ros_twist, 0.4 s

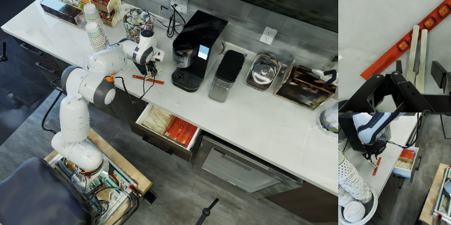R 643 151 54, 2 2 -100, 32 95 3, 47. Camera 36 -515 1198, 36 30 -89, 65 -76 1

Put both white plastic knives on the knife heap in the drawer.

twist: {linear: {x: 0.017, y: 0.004, z: -0.037}, angular: {x: -0.01, y: 0.01, z: -0.02}}
gripper: {position: 0.047}
